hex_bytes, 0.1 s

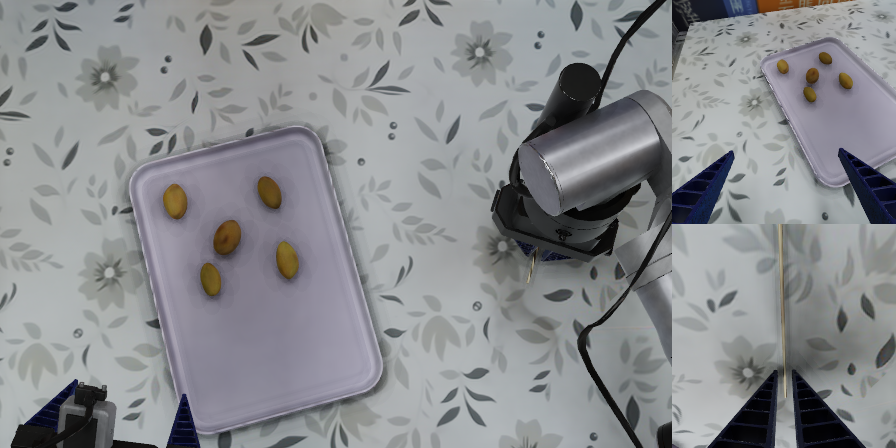R 217 1138 271, -1 100 0, 95 1 -31, 16. L -198 1047 108, 9 58 81, 99 2 -13, 103. Camera 1151, 0 97 26, 100 0 0

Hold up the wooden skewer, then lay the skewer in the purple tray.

8017FA804800800800DF8800800800800800800000
